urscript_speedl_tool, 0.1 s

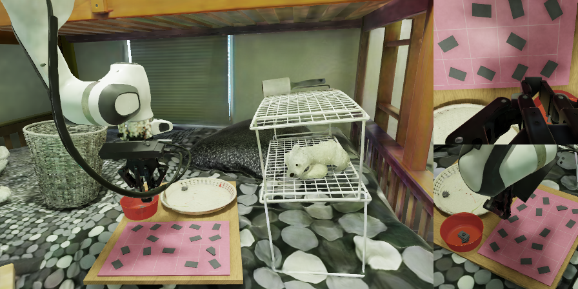R -201 359 719, 2 100 2, -100 2 9, 17. Camera 488, -1 29 96, 100 4 0

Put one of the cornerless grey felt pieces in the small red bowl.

speedl(in_tool([-0.200, 0.120, 0.082, -0.03, -0.02, 0.00]), a=5)
rq_move(255)
